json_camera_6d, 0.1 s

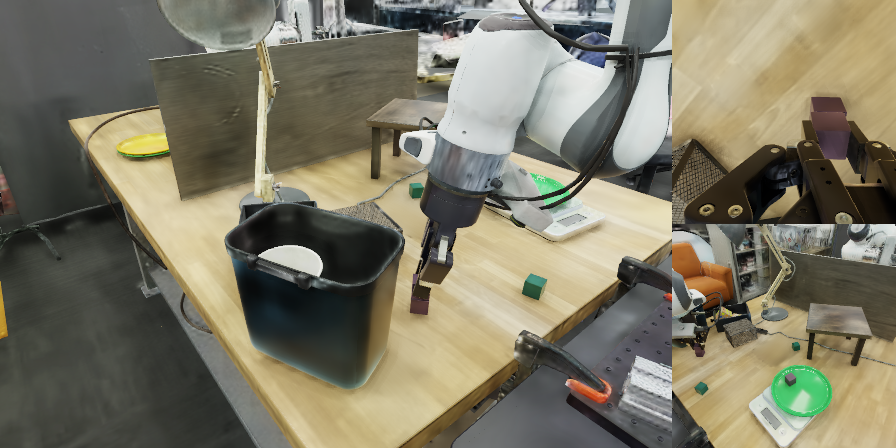R 123 82 623, -16 84 52, -18 49 -85, 25. Camera 428, -2 -87 -50
{"arm": {"position": [0.123, 0.082, 0.623], "rotation": [0.970, 0.234, -0.071, -0.181, 0.493, -0.851], "gripper": 0.025}}

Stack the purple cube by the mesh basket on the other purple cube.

{"arm": {"position": [0.124, 0.083, 0.618], "rotation": [0.972, 0.228, -0.062, -0.170, 0.491, -0.854], "gripper": 0.000}}
